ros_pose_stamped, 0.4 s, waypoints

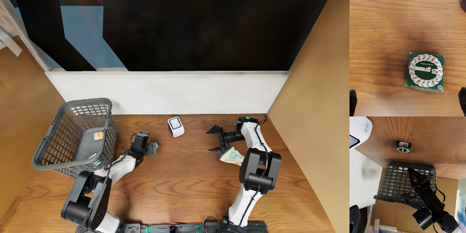R 377 -204 206, 14 83 -54, -98 4 -19, 95. L 409 157 110, 71 -3 -71, -5 -100 0, 90. Camera -40 -1 871, 67 -2 -74, -2 -100 1
right_pose: {position: {x: 0.3769, y: -0.2036, z: 0.2059}, orientation: {x: -0.639, y: 0.603, z: 0.267, w: 0.397}}
right_gripper: {position: 0.0955}
left_pose: {position: {x: 0.4087, y: 0.1572, z: 0.1100}, orientation: {x: 0.924, y: -0.023, z: 0.382, w: 0.009}}
left_gripper: {position: 0.0899}

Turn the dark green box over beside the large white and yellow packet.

right_pose: {position: {x: 0.3732, y: -0.1876, z: 0.2059}, orientation: {x: -0.582, y: 0.636, z: 0.322, w: 0.393}}
right_gripper: {position: 0.0957}
left_pose: {position: {x: 0.4064, y: 0.1393, z: 0.0820}, orientation: {x: 0.925, y: -0.050, z: 0.376, w: 0.018}}
left_gripper: {position: 0.0905}
